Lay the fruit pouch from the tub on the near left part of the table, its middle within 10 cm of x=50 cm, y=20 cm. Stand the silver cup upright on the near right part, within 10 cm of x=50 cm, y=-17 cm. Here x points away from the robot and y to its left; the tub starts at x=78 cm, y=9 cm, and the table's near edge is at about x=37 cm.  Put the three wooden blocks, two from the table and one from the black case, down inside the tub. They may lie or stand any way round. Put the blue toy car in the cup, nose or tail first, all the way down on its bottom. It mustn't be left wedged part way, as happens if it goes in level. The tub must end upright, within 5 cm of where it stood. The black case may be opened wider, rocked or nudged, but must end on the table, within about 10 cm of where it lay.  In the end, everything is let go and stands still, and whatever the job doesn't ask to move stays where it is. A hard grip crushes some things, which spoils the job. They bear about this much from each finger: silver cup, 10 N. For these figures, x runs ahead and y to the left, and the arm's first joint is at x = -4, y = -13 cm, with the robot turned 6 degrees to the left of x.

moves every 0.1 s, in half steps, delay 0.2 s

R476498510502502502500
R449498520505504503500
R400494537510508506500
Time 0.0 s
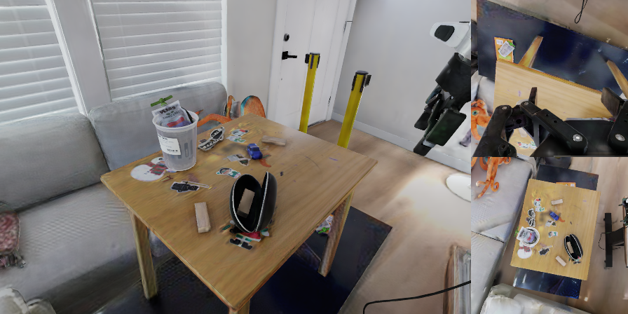C532 R592566369489597521454514412089e698518291

R358490553514510507500
R332488565514512509500
R320488574514514507500
R318488583516516507500
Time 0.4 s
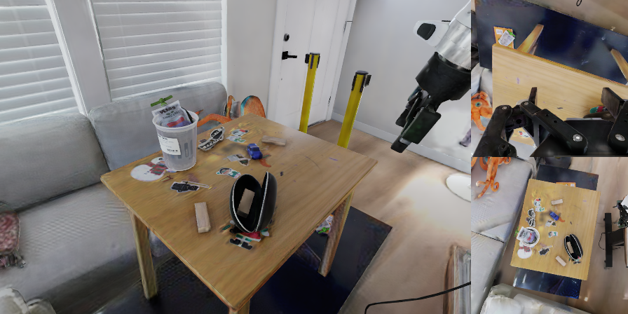C532 R576566373484595527451517415089e690512295

R316486585516516507500
R314486584516516509500
R314484582515514511500
R313484580515514513500
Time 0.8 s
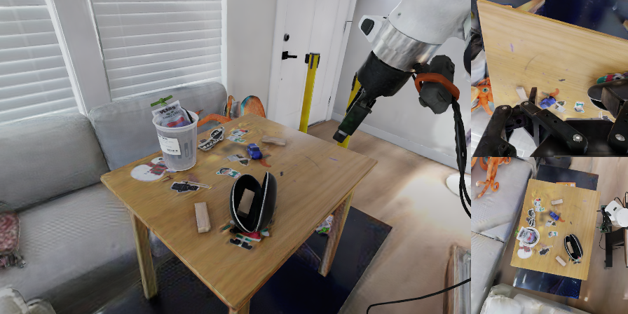C532 R552565382482592536445521419089e671502304

R313484580515514513500
R311482580515514513500
R309482581514512515500
R307482581514512515500
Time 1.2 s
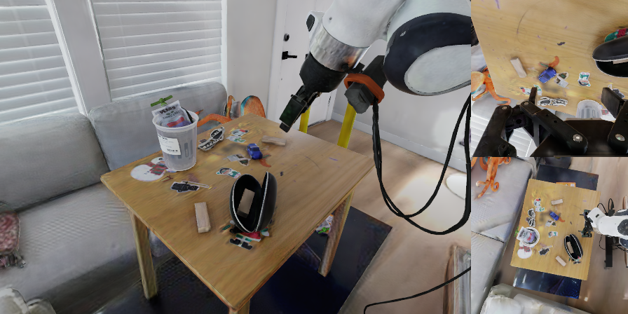C532 R527563392480587545439525425089e651498317

R305484582512512518500
R305484582512512518500
R307486581512514518500
R308486577512514516500
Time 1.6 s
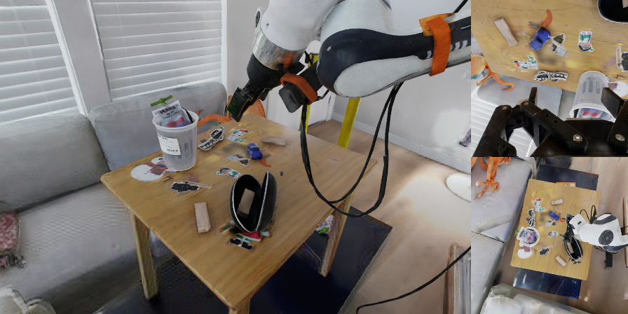C532 R502562402475581553434526430089e632501331

R307486573512514516500
R309484572512514516500
R316484575512514516500
R360488561511512512500
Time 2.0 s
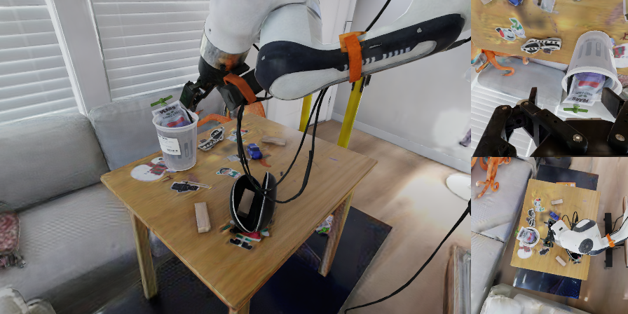C532 R476560411472576559429525434089e612513343

R385484553509510512500
R408474546509510512500
R438474535508508508500
R460480523507504503500
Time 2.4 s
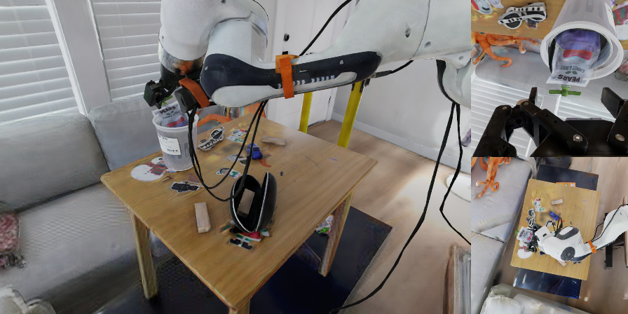C532 R459561418471572563425523438089e595529348

R479486515
R490484510
R496484509
R500486508
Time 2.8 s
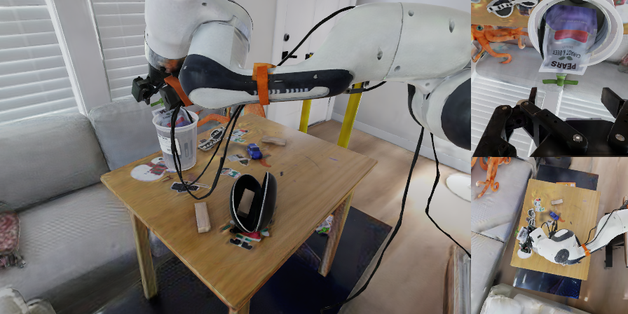C532 R454561419470571564423522440089e588538348

R499488506
R499492504
R500496502
hold
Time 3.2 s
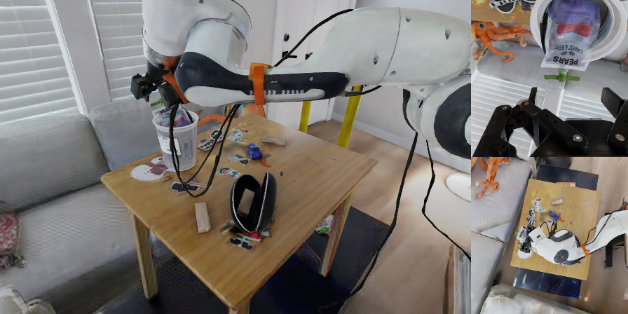C532 R454559420471570565423524440089e586540348

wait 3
R497510507501500506500
R495520515504500509500
R489540531508500517500
R488556546512500524500
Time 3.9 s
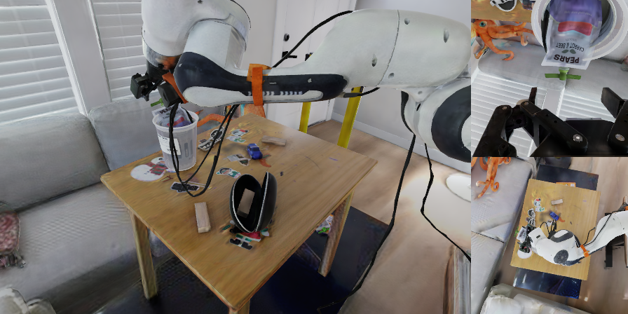C532 R453559421470569566423524440089e586541348

R491558549509502521500
R498552544504502516500
R500532527500500510500
R495518515498500509500
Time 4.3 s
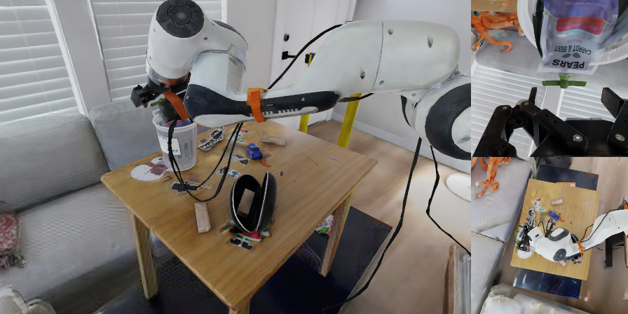C532 R450568429465562571421522442089e587541351

R495510505497500507500
R494508501497500507500
R494504501497500507500
R494504501497500507500
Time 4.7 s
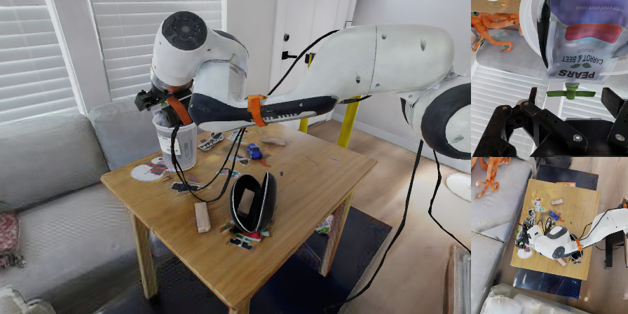C532 R450569431465561571421522442089e587542352

R494502501497500507500
R494502501497500507500
R496502501497498507500
R498504502
R500504502
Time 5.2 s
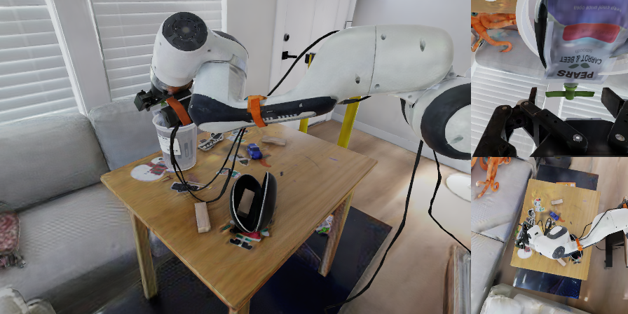C532 R449569431464561571421520442089e587542352

R504504499
R503502495
R503500493
R503498493
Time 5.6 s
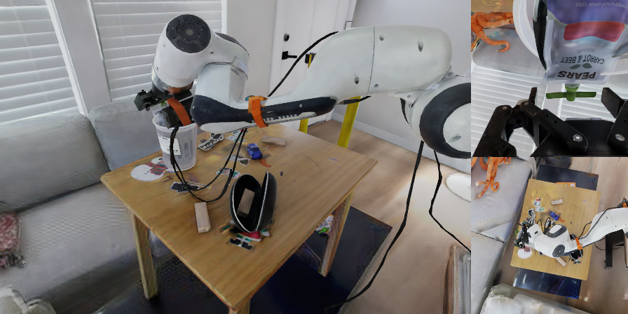C532 R449570432463561570421518442089e587542353

R503496495
R505494497
R506494499
R506496501
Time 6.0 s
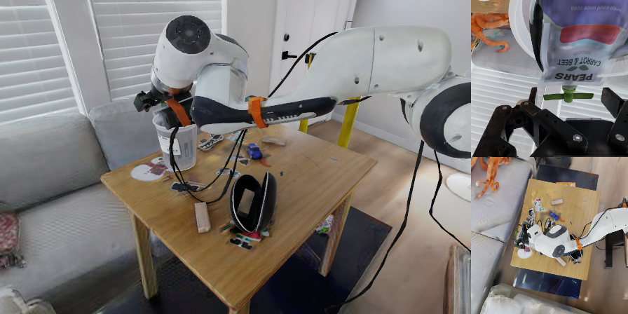C532 R449570431462561570421518441089e588542352

R504498501
hold
hold
hold
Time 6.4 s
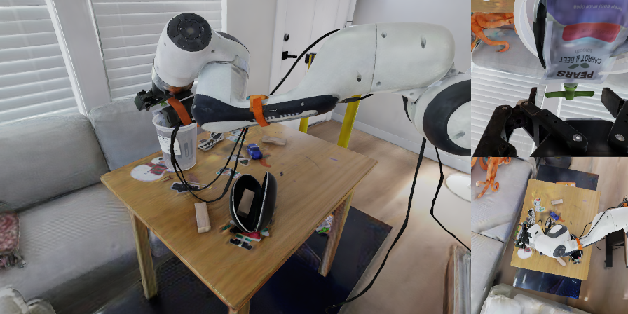C532 R449570431463561570421518442089e588541352

hold
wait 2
R500500500500502500463
R500500500500502500463
R500500500500502500466
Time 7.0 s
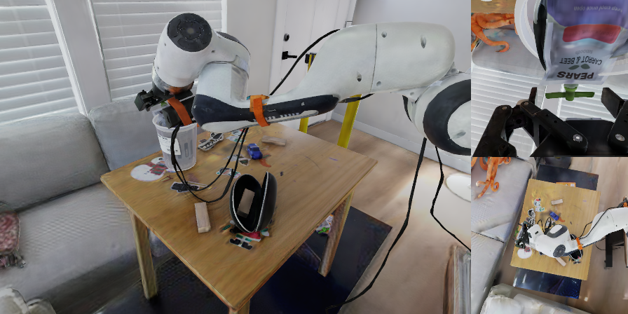C532 R449570431463561570421518441086e588541352

R500500500500502500476
R500500500500500500486
R500500500500500500486
R500486500500500500486
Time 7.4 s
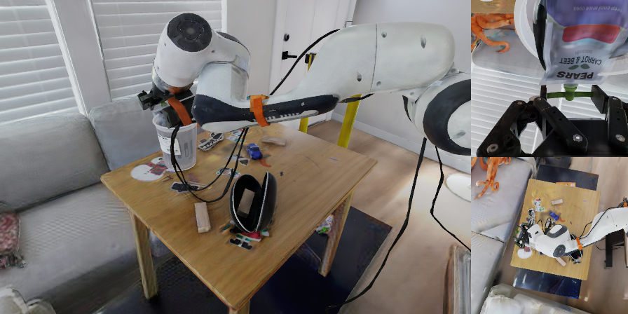C532 R449570431463561570421518442065e588541352

R500472500
R500442500
R500416500502500502490
R508394490509498512490
R514384480514498524490
R530396442506496517490
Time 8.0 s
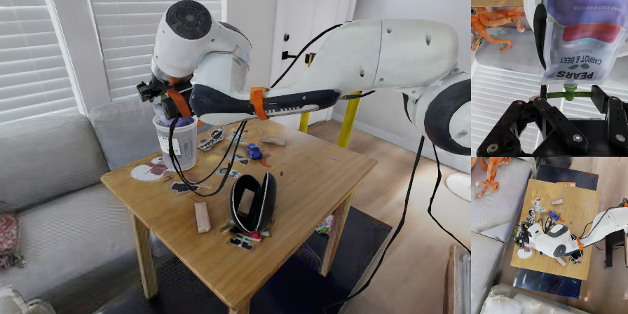C532 R450561431462559571419517443065e589538351

R549414411496494509490
R566434376484492493490
R576450349474490485490
R586470337470490476490
